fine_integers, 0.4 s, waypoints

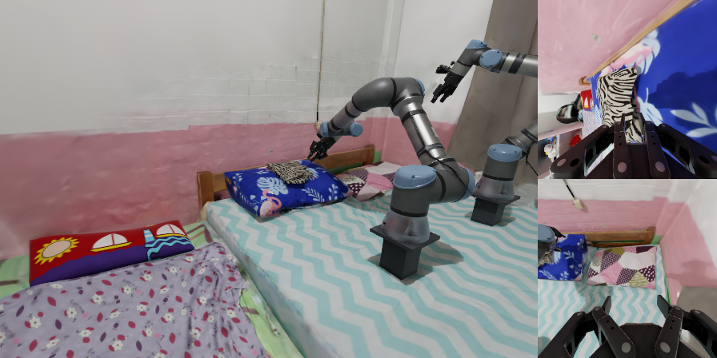R 375 -416 546, 46 -2 -89, -1 -100 1, 87. L 730 166 225, 25 67 -70, -8 -71 -70, 30. Camera -470 1197 612, 81 -50 -31, -53 -85 0
37523,-41556,54597,30368,-150,7450,8710,72991,16630,22539,-23517,2224,-2627,2970

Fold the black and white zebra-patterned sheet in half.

37523,-41556,54600,30368,-150,7451,8712,72570,15371,25906,-23517,2225,-2627,6972
